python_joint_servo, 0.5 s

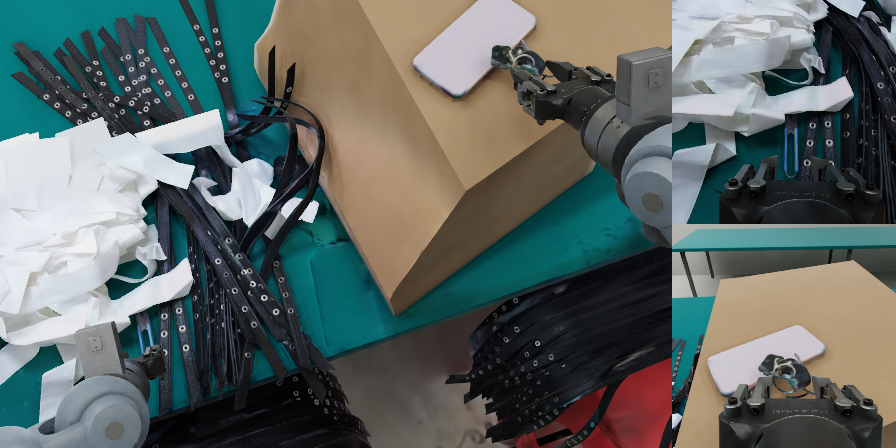R joints 27 34 -45 91 103 -41 27, 721 -238 410, 81 21 -55, 25 -97 -2, 43. L joints -10 -23 67 -118 -124 6 -63, 467 287 83, 48 13 -87, 25 -97 0, 37. Camera 180 3 1125, 43 0 -90, -1 -100 0
right.servo_j([0.466, 0.590, -0.782, 1.593, 1.792, -0.723, 0.473])
right.gripper.move(0.043)
left.servo_j([-0.169, -0.409, 1.172, -2.051, -2.162, 0.108, -1.102])
left.gripper.move(0.037)

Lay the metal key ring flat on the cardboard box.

right.servo_j([0.623, 0.633, -1.041, 1.255, 1.679, -0.671, 0.149])
right.gripper.move(0.000)
left.servo_j([-0.168, -0.406, 1.169, -2.050, -2.160, 0.108, -1.102])
